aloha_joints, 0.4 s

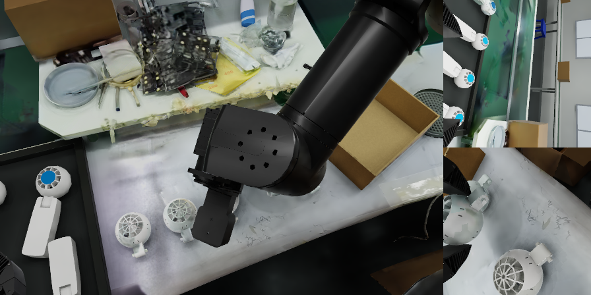R joints 70 -148 -53 -130 -2 68 84, 355 -210 84, -2 -46 -89, 89 40 -23, 60. L joints 1 9 10 -158 15 77 -4, 474 230 230, 95 -14 -27, -15 -99 -2, 94. Camera 173 49 730, 37 -32 -88, -65 -76 0
[0.024, 0.162, 0.168, -2.752, 0.268, 1.348, -0.063, 1.00, 1.214, -2.590, -0.926, -2.277, -0.035, 1.181, 1.466, 0.64]

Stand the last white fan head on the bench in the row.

[0.024, 0.162, 0.168, -2.752, 0.268, 1.348, -0.063, 1.00, 1.223, -2.591, -0.927, -2.276, -0.035, 1.183, 1.467, 0.53]
